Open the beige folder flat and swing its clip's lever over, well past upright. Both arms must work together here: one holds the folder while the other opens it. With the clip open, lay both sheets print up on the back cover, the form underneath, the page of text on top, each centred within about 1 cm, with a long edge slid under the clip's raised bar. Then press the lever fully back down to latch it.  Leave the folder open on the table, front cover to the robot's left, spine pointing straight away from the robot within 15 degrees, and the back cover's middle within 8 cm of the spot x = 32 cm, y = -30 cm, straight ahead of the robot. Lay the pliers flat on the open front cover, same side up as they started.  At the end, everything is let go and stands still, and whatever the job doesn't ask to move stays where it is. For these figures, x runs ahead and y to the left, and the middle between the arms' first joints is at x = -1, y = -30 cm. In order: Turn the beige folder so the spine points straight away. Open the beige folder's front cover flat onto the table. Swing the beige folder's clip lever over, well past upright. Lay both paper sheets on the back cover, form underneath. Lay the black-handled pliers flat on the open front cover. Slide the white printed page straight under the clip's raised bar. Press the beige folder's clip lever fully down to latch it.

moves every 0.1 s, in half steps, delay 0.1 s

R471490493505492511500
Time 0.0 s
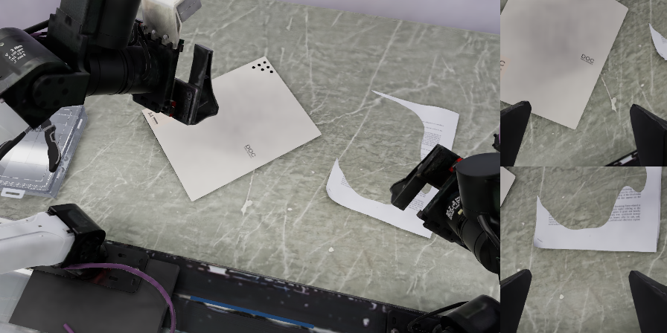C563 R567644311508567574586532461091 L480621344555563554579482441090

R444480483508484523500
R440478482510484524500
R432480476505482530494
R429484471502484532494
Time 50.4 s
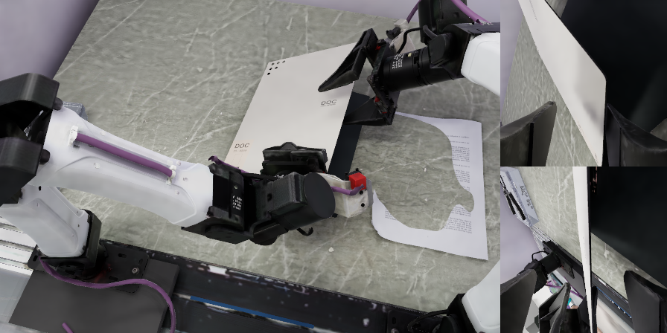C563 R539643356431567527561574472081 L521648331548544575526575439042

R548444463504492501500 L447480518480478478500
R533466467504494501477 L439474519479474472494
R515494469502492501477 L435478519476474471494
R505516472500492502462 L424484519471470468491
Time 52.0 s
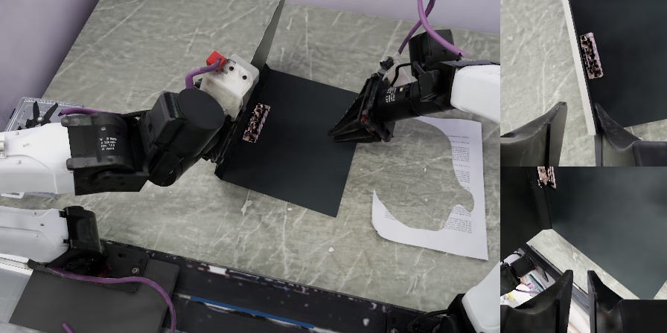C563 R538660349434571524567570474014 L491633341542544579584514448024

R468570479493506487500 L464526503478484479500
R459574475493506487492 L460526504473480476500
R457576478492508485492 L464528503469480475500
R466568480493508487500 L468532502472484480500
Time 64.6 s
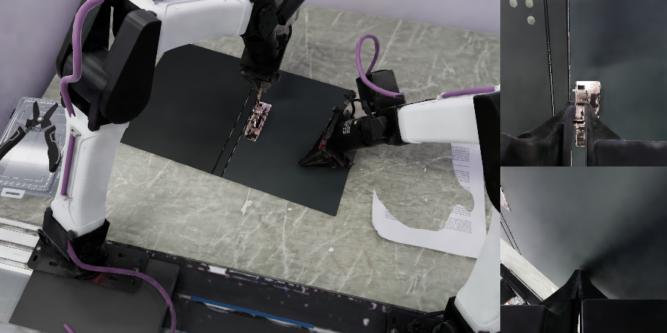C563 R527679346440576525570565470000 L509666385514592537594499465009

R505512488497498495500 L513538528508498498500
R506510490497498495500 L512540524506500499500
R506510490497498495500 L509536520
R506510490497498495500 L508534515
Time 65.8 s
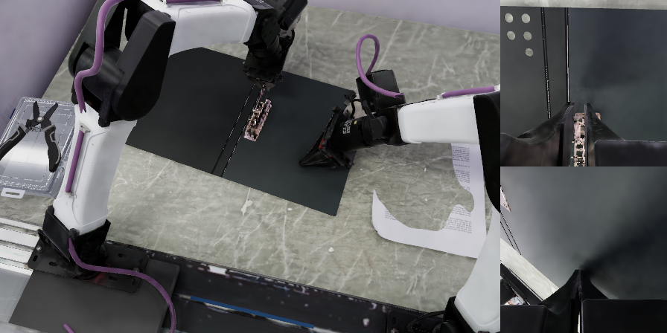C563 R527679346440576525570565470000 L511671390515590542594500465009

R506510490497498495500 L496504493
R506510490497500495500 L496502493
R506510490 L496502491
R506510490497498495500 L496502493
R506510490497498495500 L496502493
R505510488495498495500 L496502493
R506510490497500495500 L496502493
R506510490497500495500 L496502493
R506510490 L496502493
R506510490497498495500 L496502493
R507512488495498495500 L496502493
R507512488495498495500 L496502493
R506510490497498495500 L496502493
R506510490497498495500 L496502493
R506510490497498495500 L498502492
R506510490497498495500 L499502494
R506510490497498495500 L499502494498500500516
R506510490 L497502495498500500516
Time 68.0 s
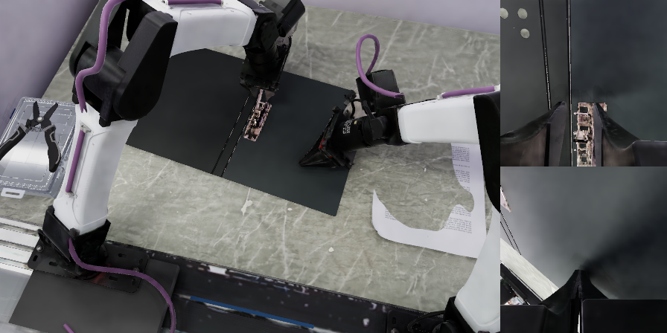C563 R527679346439576525570565470000 L508674386512593536594501465025

R506510490 L513480526513498495500
R506486490497500495500 L509444512511500495500
R506460490 L504408501511498493500
R544440485494496485514 L470386489507490496500
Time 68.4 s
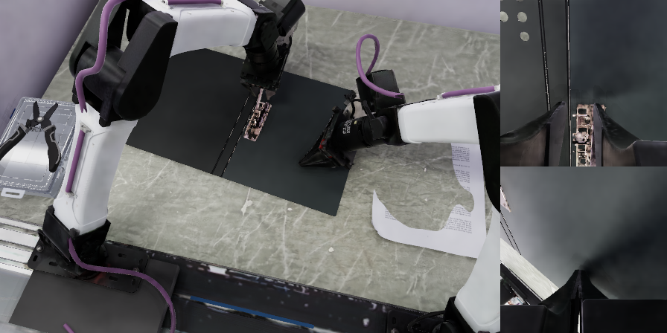C563 R527679346440576524570565470000 L509674387513592536594501465025

R578420482492494477508 L442366482507482496500
R594416489496492476511 L420378479507480496506
R603422501501492479500 L403412475504478499506
R593428501504490483500 L388454473499476502500
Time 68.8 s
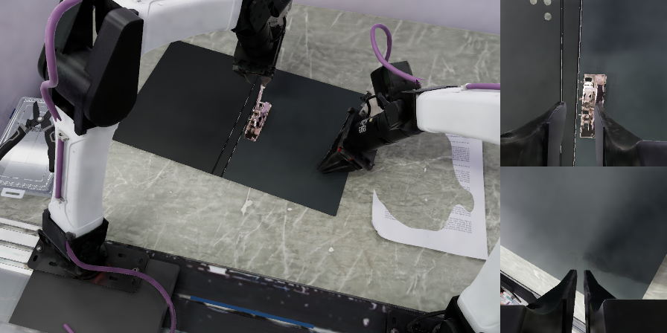C563 R541675341452586516579550464012 L503656384515590540596497471030

R557438504506488492500 L416482478497482505500
R555440507508488492506 L422486478497484505500
R561440512510488491506 L426478477501484504500
R577438518514490488500 L411474475500482502500
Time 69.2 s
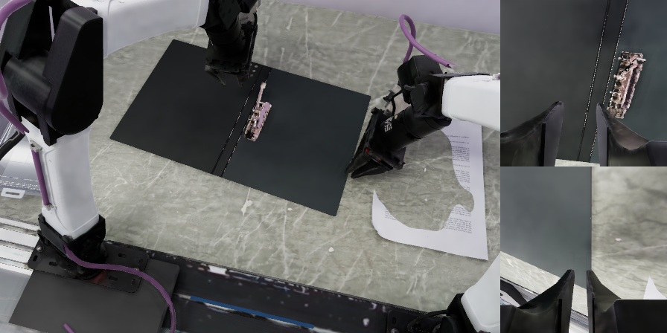C563 R552674337459591508584541465017 L491657380509592538598499479030

R558440525515492494500 L426470486502484501500
R561442520515492492506 L427468488504484501505
R562444517514490490506 L427476481502486501505
R579444517514490488500 L410484469499484502500
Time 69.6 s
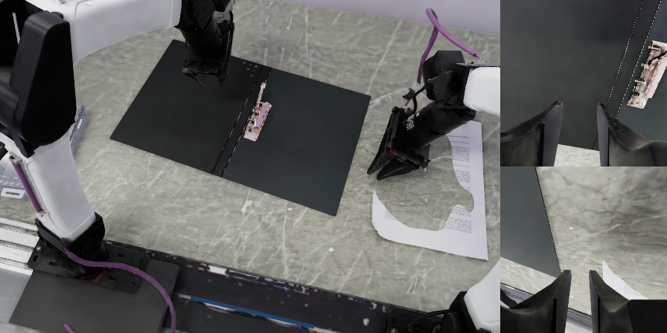C563 R562672335465594505588534467023 L481654377507592538599499487034

R591446518513492486506 L400482472500480502500
R595450517513490484506 L402478473500480500500
R595454515512490483500 L406482470500482500500
R562460517512490489500 L436488475500490500500
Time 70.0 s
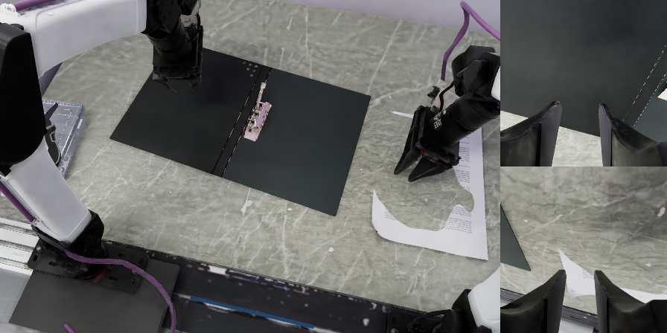C563 R577670334474596503591526469029 L466653374502592539600499499034

R564464517509492487506 L435492473498492500506
R570468515509492487506 L433494471497492503506
R586472515508492483500 L416494468497490503505
R600478512506494482506 L406492464497488503500
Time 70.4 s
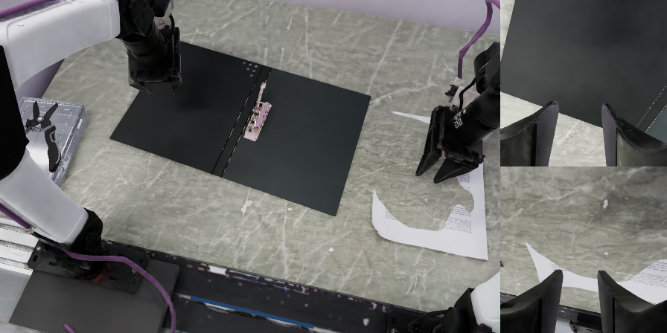C563 R588669333481598501594519472034 L456653372498592538600499507040

R600484512505492480506 L408492461496488501500
R598486512505490480500 L412494460496490501500
R568482518507492486500 L441498470496496501500
R570488517507492486506 L440500468494498501506
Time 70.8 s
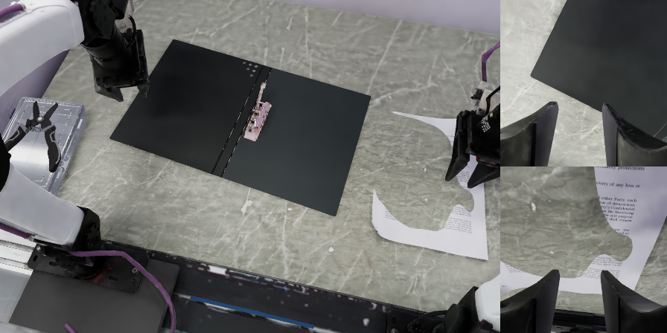C563 R602670330490599497596509474040 L442652368494592538598499518040

R575496518506492484506 L436502467494498500506
R585504518506492482500 L422504462494494500500
R569498522509496485500 L411502458494490501500
R547490531514496488500 L415502457494492501500
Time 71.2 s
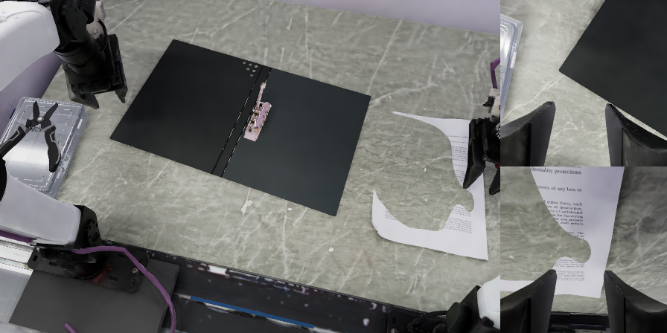C563 R611674327497600491597501477045 L431652364492593536597499525046

R525480541519498493500 L420504460494494500500
R515478544519498495500 L419508458494494500505
R513478544520500497500 L422508460494494500505
R513476542520500497500 L431508462496496499500
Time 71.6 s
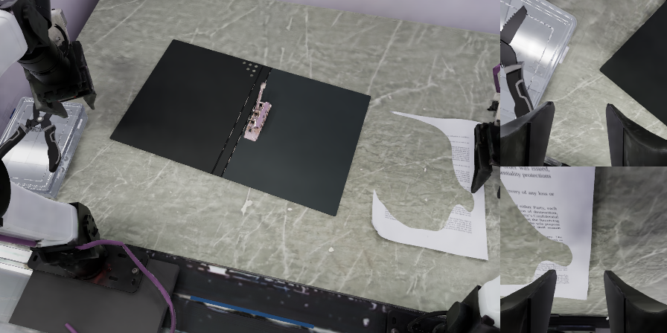C563 R613674327499600491598500478045 L417653360488594533594500535050

R510478539518502498500 L451504471
R505482528514502499500 L463508476498502499500
R500486516508502500500 L470508481
R498490507 L471510483498502499500
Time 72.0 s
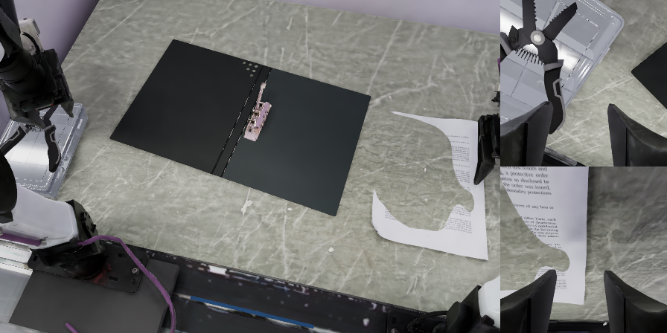C563 R615672331501600496598499479045 L409654356487594531592500539050

R497490505 L471510485
R499492502 L477510489500502498500
R498492500 L482512492
R500496500 L483512492500502498500
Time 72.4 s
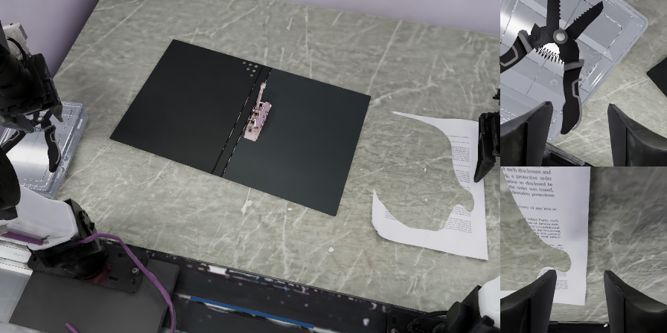C563 R614671332500600498598499479045 L404655354486594530591500542050

L484514494
L484514494
L486514495500504498500
L493512496
